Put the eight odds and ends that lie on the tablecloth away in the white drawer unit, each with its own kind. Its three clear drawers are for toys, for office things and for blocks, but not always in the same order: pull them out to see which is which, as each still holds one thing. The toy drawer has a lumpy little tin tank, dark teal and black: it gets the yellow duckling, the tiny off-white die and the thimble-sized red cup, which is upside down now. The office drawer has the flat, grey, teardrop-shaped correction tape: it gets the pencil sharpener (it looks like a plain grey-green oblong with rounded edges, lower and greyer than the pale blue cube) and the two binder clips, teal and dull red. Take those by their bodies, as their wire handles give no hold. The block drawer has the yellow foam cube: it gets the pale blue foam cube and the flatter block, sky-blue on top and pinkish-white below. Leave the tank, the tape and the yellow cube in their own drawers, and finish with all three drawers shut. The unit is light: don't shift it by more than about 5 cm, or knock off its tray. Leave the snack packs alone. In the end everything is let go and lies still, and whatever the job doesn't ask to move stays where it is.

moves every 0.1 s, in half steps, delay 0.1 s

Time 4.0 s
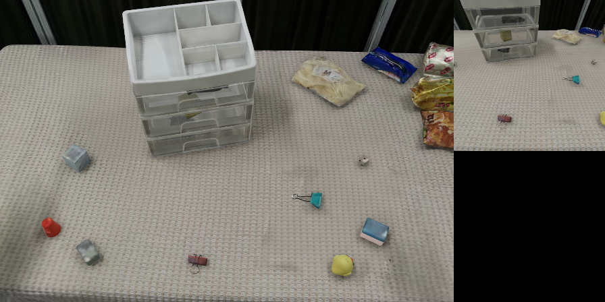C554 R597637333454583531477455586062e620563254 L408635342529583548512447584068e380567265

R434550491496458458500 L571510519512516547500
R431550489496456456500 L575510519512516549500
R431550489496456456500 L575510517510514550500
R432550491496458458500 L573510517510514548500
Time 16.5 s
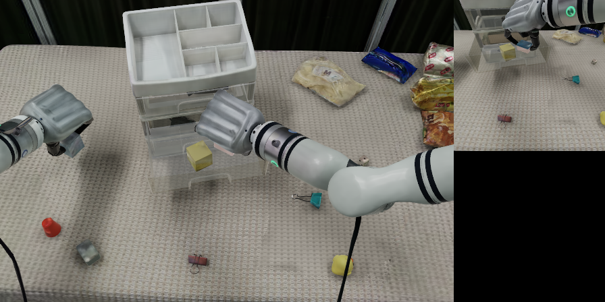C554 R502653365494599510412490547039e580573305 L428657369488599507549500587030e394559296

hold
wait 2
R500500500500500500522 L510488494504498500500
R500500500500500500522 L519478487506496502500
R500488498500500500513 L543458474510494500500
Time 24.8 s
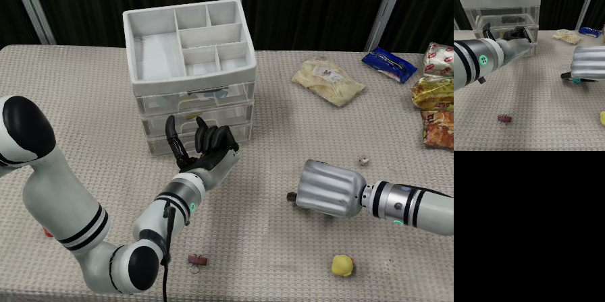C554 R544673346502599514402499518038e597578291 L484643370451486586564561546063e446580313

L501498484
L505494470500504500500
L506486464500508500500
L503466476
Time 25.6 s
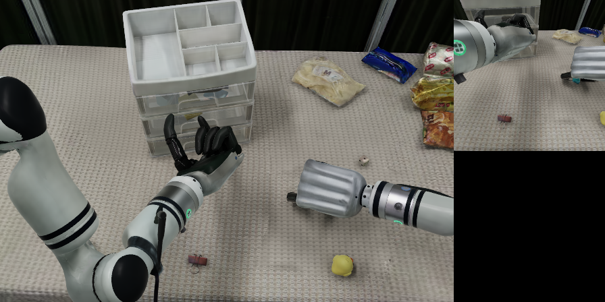C554 R544673346502599514402499518038e597578291 L485633363454486588566561544064e445575315

L500492500
hold
hold
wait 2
R500504498498500498474 L499502514500496500500
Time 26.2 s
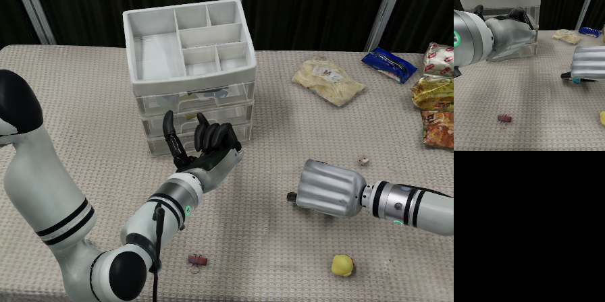C554 R544673346502599514402499518038e597578291 L485633363454486588566561544064e444574315

R500506498498500498474 L497504526500494500500
R496500500500500500490 L495502532500494500500
R494498502 L496502534
R494498502 L497502528
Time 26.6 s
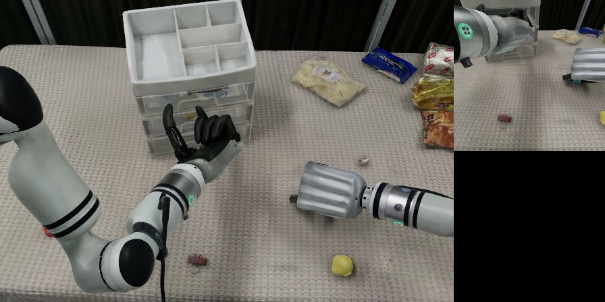C554 R545674346503599513402501518017e598578291 L484633369451486586564561547064e444573316

R496498502 L497502522
R496472502500500502506 L499494512
R494448502 L498482504
R498428510 L502482500
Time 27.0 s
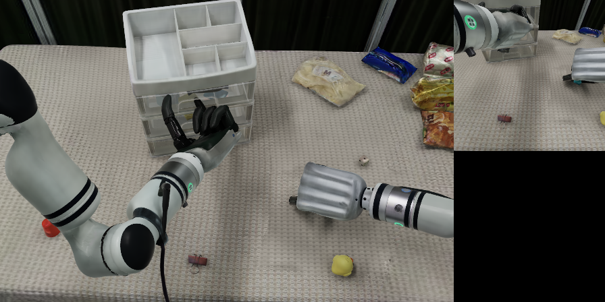C554 R544672344503599512402501518017e598576291 L484632372450486586564561547064e443571316

R501428512 L502486500
R500454510 L502486496
R500480510 L503488488
R500494506 L508490462504506498500
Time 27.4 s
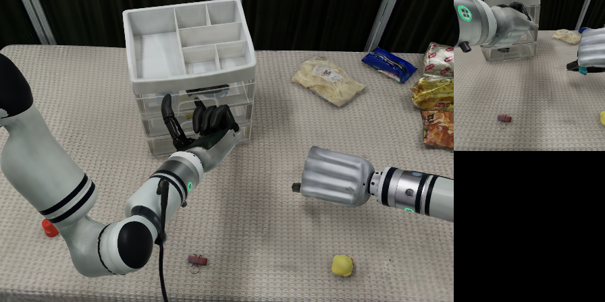C554 R544663345503599512402500518017e601566292 L484631370451487586564562546064e443570316

R498492506 L511492437502514498500
R498492506 L512494421502528500500
R498492506 L510494417502538500500
R498494506 L510496419502538500500
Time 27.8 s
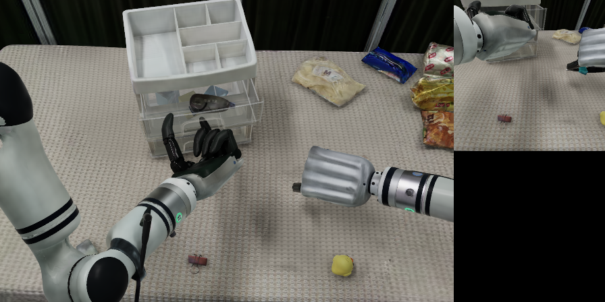C554 R544662345503599513402500518017e601566292 L486631355467487593571562534064e442572316

R498496504 L509494426502536500500
L508494448502526498500
L503496468502516498500
L499510488
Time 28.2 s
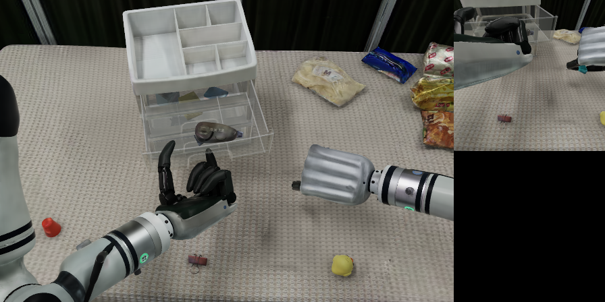C554 R544662346502599513402500518017e601566292 L488630344485486598576561520065e439574315

L500528498e510524494
L502524496e510518496
L502514490500504502500
L503504472498514500500
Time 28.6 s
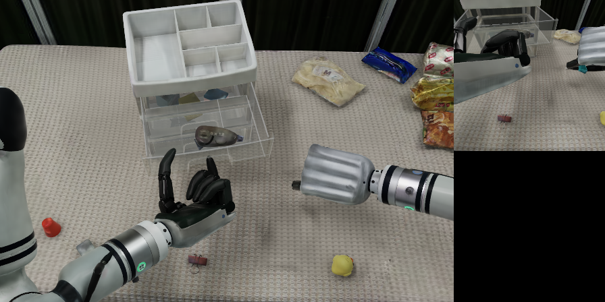C554 R544662346502599513402500518017e601566292 L488634342487486598577561519065e440576315

L506500458500522500500
L503500470500514500500
L500502490
hold
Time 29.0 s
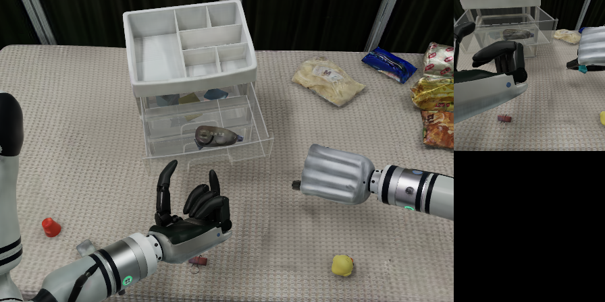C554 R544662346502599513402500518017e601566292 L489634337496486599578561512065e439577314

hold
R498484504504502502500 L494504494494498496481
R494470510506504504500 L486508493490494492481
R491440520512508507500 L471516487479486485490
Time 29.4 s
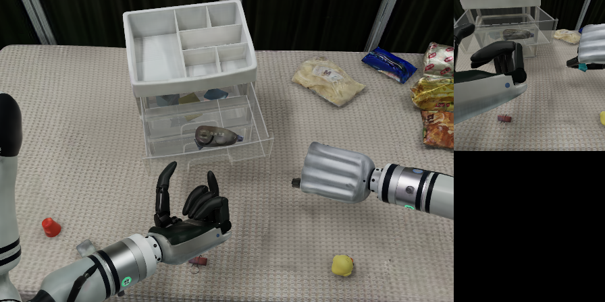C554 R543659347501599516402498519017e603564291 L488635336494490599580559511050e437578314

R489418531518510507500 L459524482471478477500
R486398537521514511500 L451528476467474472500
R482392537521514513500 L449530476463472470500
R463396532515510513500 L449530476463472470500
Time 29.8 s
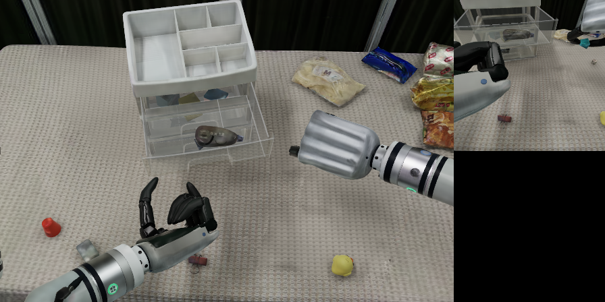C554 R540639354497595531404488525017e606558288 L478640332477517596588545513050e430581312

R447406526509506512500 L449528480465470470500
R423422520504502508500 L449530484465470470500
R407438516 L451528490465470470500
R395468521504500498500 L454528492465470470500
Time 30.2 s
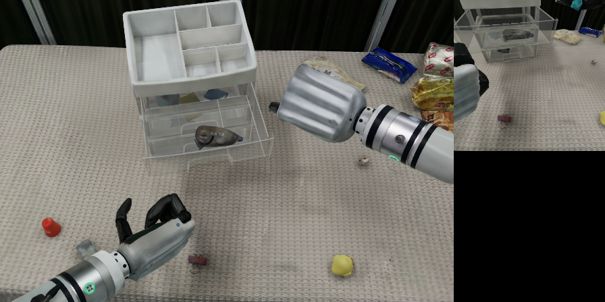C554 R526622359493593537405483527017e604555290 L468646329465548580593529523050e421581309

R389490529508502492500 L456526492465470470500
R395524529505506488500 L453526490467470470500
R401540531505506488500 L453526490467470470500
R435560523504506490500 L451528488466472468500
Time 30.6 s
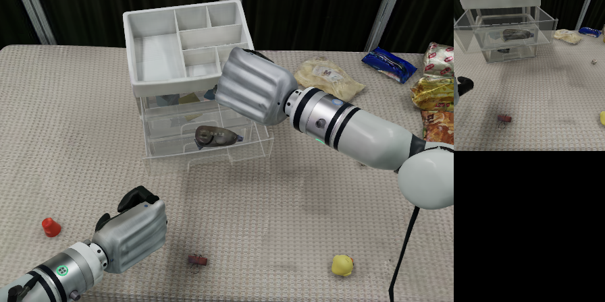C554 R506624367504589545405490528017e592561300 L459652327464575556591515539049e412576306

R459566516504504494500 L449528486466474468500
R482562509 L445528483467474470500
R490550502 L445528481468474467500
R498532500 L447528480471476469500
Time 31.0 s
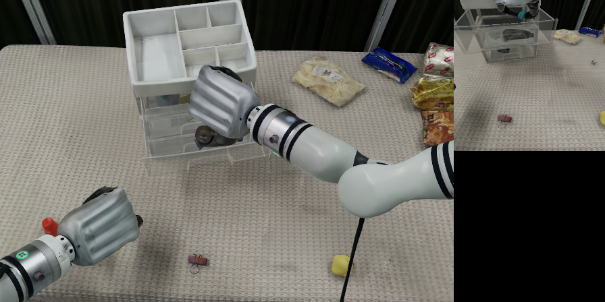C554 R501635370507588547405491530017e582569304 L450658323479594528584503555049e404570303

R500520498 L449526482473480475500
R500508498 L463518488481486483500
R500506496 L474512491487492489500
R500504496 L488506495494496494500
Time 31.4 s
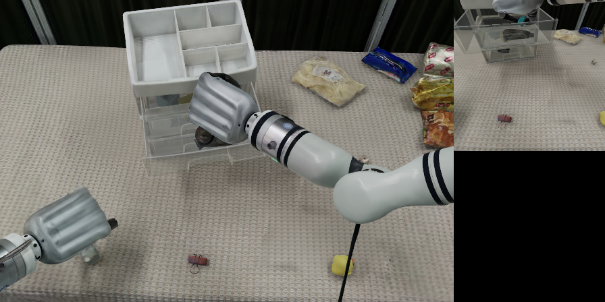C554 R501637370507588547405492530017e581572304 L443662320492599511577499564049e399566300

R500504496 L492504498
R502504498
R500504498
R500504498
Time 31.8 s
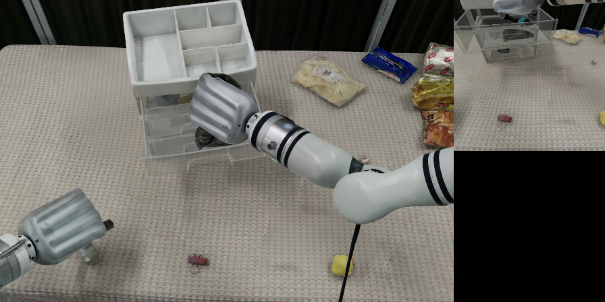C554 R501637370507588547405492530017e581572304 L442662320492599511577500564049e398566299

hold
hold
hold
hold
R500500500500500500520 L500516500
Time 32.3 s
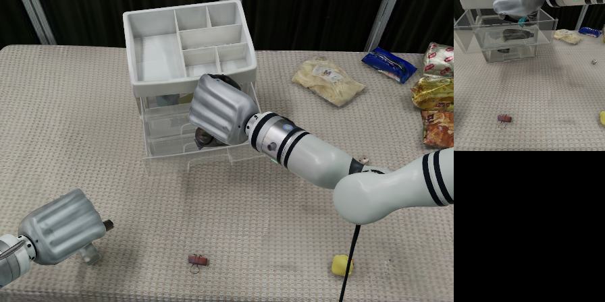C554 R501638370507588547405492530017e581572304 L442662320492599511576500564049e398567299

R500500500500500500520 L500530500
R500486498500500500512 L502544498
R500472496500500500505 L502550500
R499446476498498502500 L502538500
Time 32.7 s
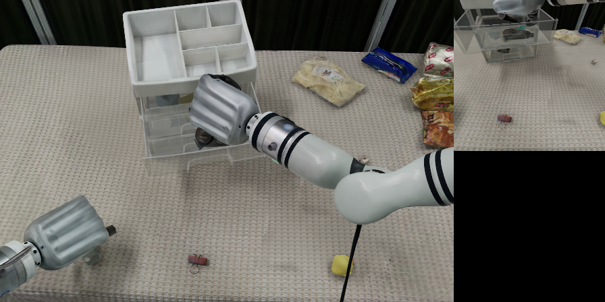C554 R501636369507588546405492530027e583569304 L442670320491599510577500564049e399572298

R500430456498496506500 L500522500
R494436424494494508500 L500508500
R495452400490492508500
R487490382482486503500
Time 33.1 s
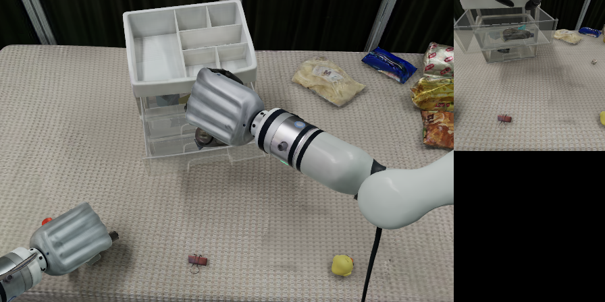C554 R499624354501590543404489525027e587562303 L442673320491599511577500564049e399575298

R481518385478484497500
R473556393472486495500
R470580405470488495500
R472606417470494495500
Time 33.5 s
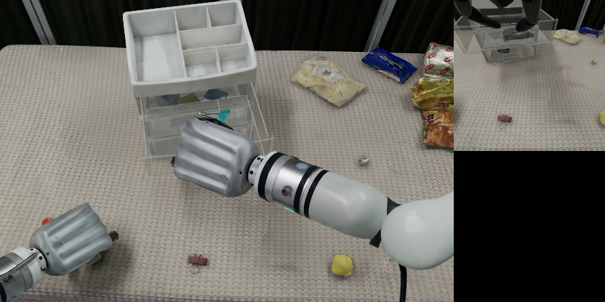C554 R495633332499597525402495517027e586563303 L442673320491599510576500564049e399575298

R475616427470500499500
R479614437470506501500
R481606445474506501500
R484576461480504501500
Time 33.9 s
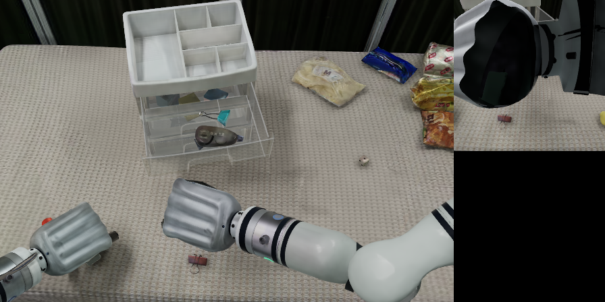C554 R490656320499600505402498520027e580576303 L442673320491599510577500564049e399575298

R491550472488502499500
R495522488
R500508494
hold
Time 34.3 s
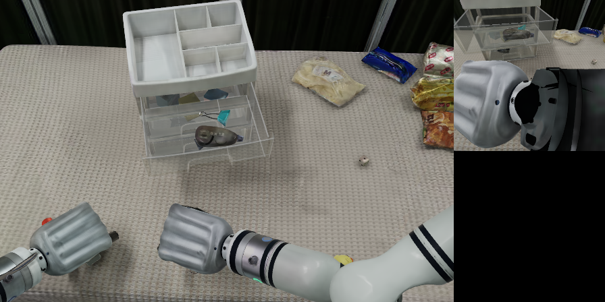C554 R489662316500600500402500521027e578582302 L442673320491599510577500564049e399575298

hold
R500516502500500500523 L500500500500500500467
R500530502500500500523 L500500500500500500467
R502544498500498500514 L500500500500500500489
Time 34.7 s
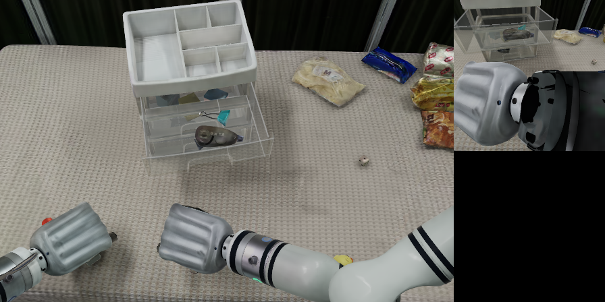C554 R489665317500600500402500521044e578584301 L442673320492599510577500564023e399575298

R500548498500498500505
R500536498
R498520498
R498508498 L500474500500500500506
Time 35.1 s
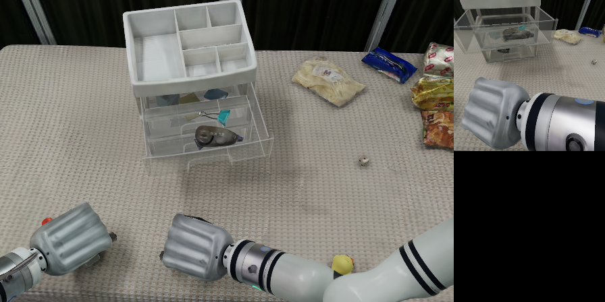C554 R489673316500600500402500520045e577588299 L442673320492599510577500564023e399574298

L500450500
L500436502
L500438500
L500462500
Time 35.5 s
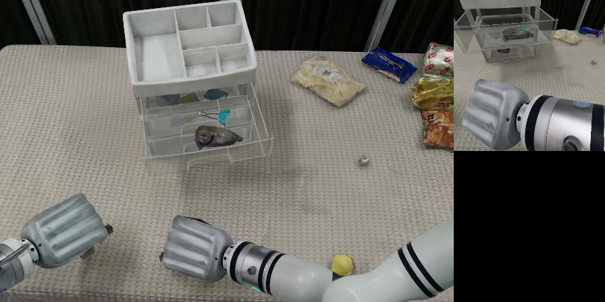C554 R489673316500600500402500520045e577589298 L442662320492599510576500564023e398568299

L498488500
hold
hold
hold
R500502500500500500476
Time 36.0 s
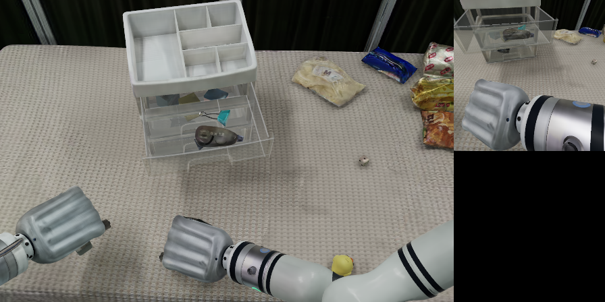C554 R489673316500600500402500520045e577589298 L442660320492599510576500564023e398565300

R500504500500500500476
R500504500500500500488
hold
hold
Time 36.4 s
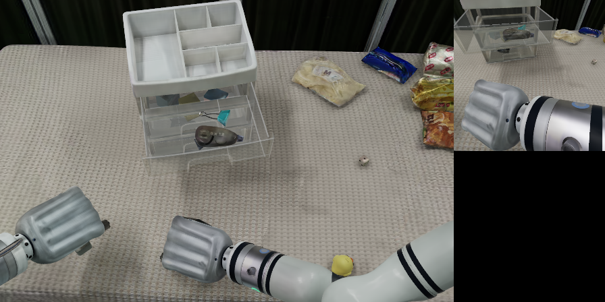C554 R489673316500600500402500520032e577589298 L442660320492599510576500564023e398565300

hold
R502476500498502500506
R502452500
R498434506
R500434506
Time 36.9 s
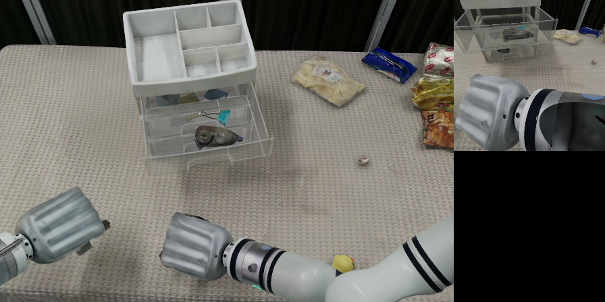C554 R489666316500600499402500521032e578585300 L442660320492599510576500564023e398565300

R500460504
R498486504
R500498504
R498496504
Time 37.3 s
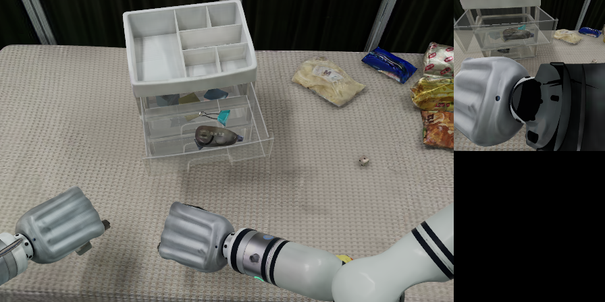C554 R489661316500600499402500521032e578580302 L442660320492599510576500564023e398565300

R498496504
R498496504
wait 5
R500484508504498500500
R501468514508496498500
R501436532514492495500
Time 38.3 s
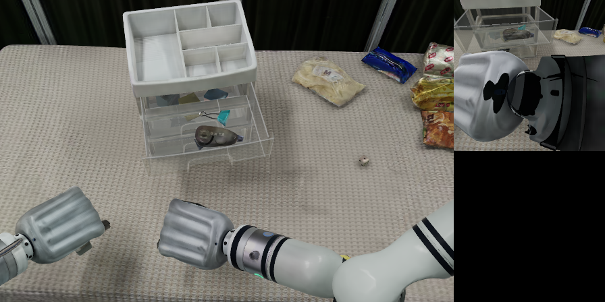C554 R489658318501600502402500520032e578576304 L442660320492599510576500564023e398565300

R502410542518490495500
R503390558524490495500
R503384562526488493500
R500390576528490495500
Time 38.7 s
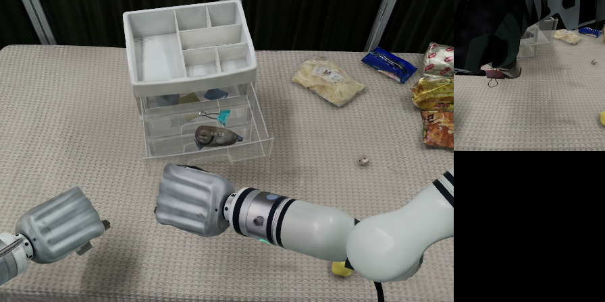C554 R490637328504598518401502512032e578559307 L442660320492599510576500564024e398565300

R498398584528492497500
R499426598528496495500
R495448610530498493500
R495490610525502487500
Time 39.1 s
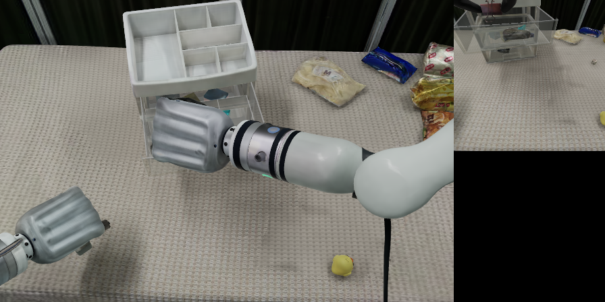C554 R489622348507593537401503510032e577547307 L442660320492599510576500564024e398565300

R493518606523504485500
R494554576515502487500
R494570552510502492500
R497570524
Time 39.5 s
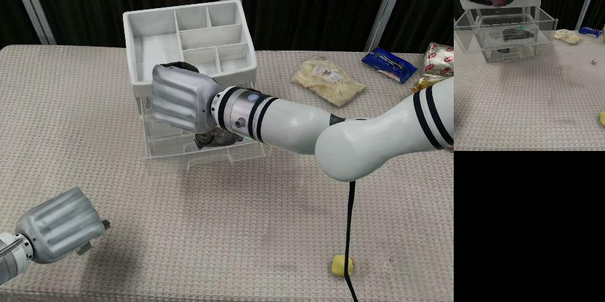C554 R488629366515586549401510513032e571552309 L442660320492599510576500564024e398565300

R498560510
R500540502
R502524498
R500510500
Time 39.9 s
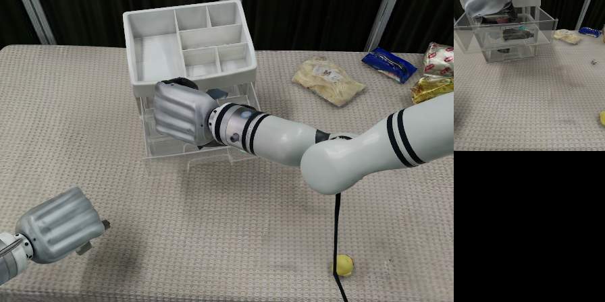C554 R488636368516586549401510514032e569560310 L442660320492599510577500564024e398565300

R502506500
R502504500
R502504498
R502504498
R502504498
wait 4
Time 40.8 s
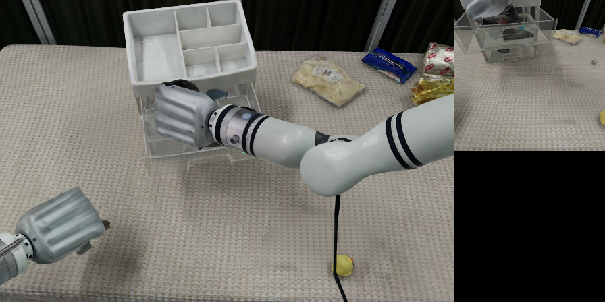C554 R488637368516586549402511514032e568560310 L442660320492599510577500564024e398564300

hold
R500500500500500500519 L505490516504496500500
R500500500500500500519 L509482530506492500500
R500486498500500500511 L521460559514484499500
R500474496500500500505 L526446581518478501500
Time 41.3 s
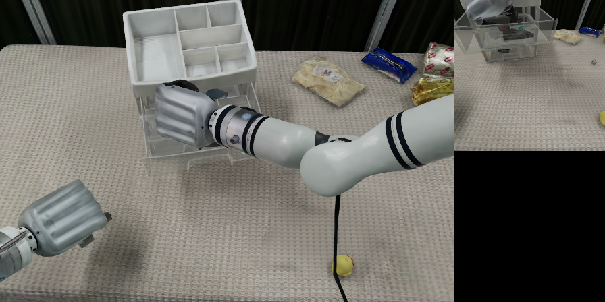C554 R488637367516586549402511514039e569559310 L443658324490599513574498567024e399564301

R511452487500500502505 L535430597522476497500
R525438477500500506505 L535422600524478495500
R550440458501500514500 L536408594524490491500
R572448445501500520500 L536400586523498487500
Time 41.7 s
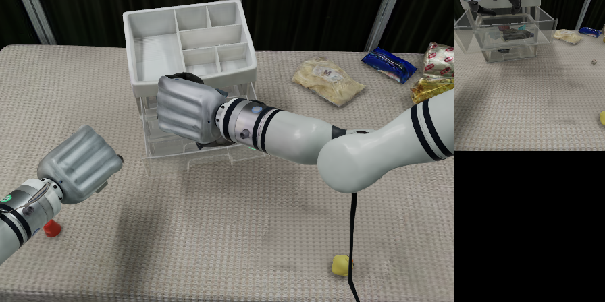C554 R492626361511587548401506513041e577553307 L450641345490595529563484576024e404559305

R587470432501502520500 L540400576522504489500
R595482430501502520500 L545406564516508489500
R597512425497504516500 L568434543498506496500
R597530431496504510500 L585460524482502505500
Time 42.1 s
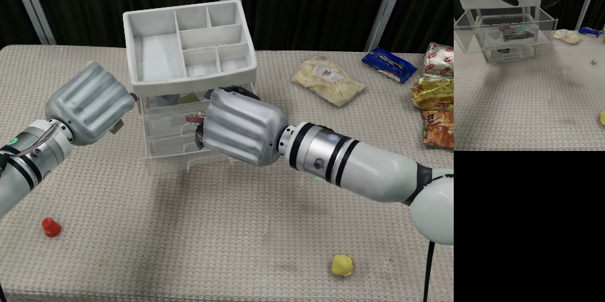C554 R510623346499588547401492514041e596554297 L459624359496593537564474572024e410546308

R593550430492504506500 L602498499468500509500
R593556432494506502500 L600526491465498514500
R589564432488508501500 L574554489470498509500
R587568434484508501500 L548564494482498505500
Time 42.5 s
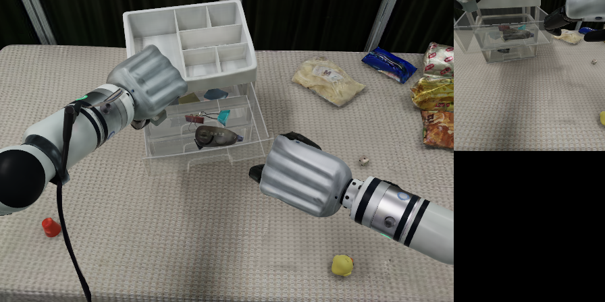C554 R528635332497592540402489519041e608559285 L477627359489598517565494576024e425537312

R583572436478508497500 L516566499490498502500
R581576434474510493500 L508554502
R573572441474510493500 L498536502
R568570445474508495500 L498520500
